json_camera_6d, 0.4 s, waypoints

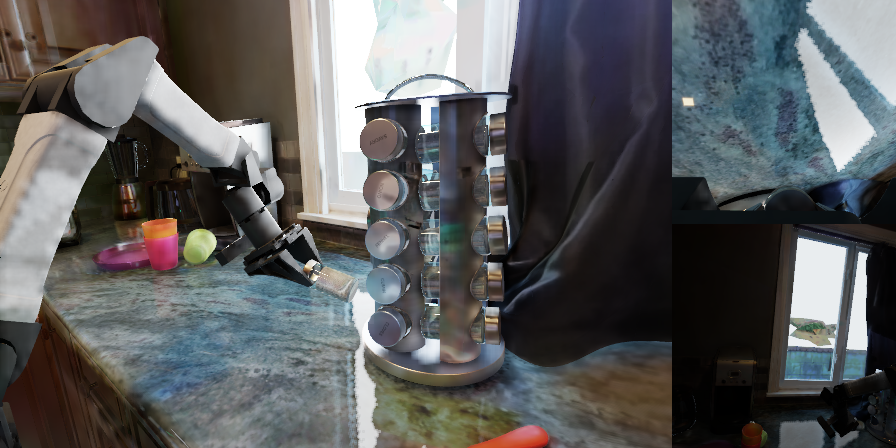R -40 87 650, 55 83 13, 45 -43 78, 42. Camera 301, -5 -97 -23
{"arm": {"position": [-0.040, 0.087, 0.650], "rotation": [-0.703, 0.370, 0.607, 0.452, -0.426, 0.784], "gripper": 0.042}}

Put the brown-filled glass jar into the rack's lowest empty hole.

{"arm": {"position": [-0.014, 0.075, 0.643], "rotation": [-0.688, 0.452, 0.567, 0.360, -0.466, 0.808], "gripper": 0.000}}
